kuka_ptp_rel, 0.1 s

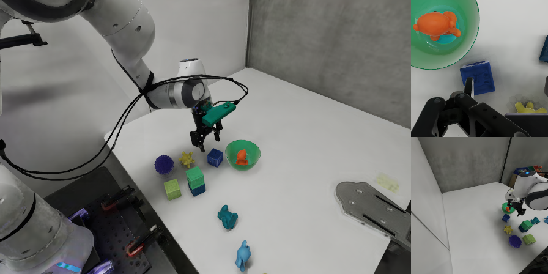R joints 16 32 -9 -122 -19 150 -68, 561 33 141, 1 -24 -97, -100 -6 0, 83. Camera 180 -409 733, 46 57 -68, 75 -66 -5

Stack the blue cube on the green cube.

PTP_REL {A1 -0.93, A2 1.08, A3 0.82, A4 0.97, A5 -0.04, A6 0.56, A7 -1.73}
GRIP(82.5)
